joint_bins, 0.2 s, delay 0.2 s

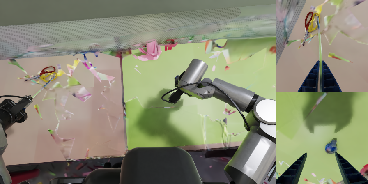R joints -82 -60 83 -93 103 -73 10, 440 -220 91, 13 -12 -98, 68 74 0, 67. L joints 9 56 34 -91 -112 -69 -17, 349 589 128, 58 4 -81, -62 -63 -47, 6. Camera 152 0 1023, 28 2 -96, 0 -100 -2

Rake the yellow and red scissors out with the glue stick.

128 128 128 128 128 128 128 172 138 127 126 110 127 129 109 0
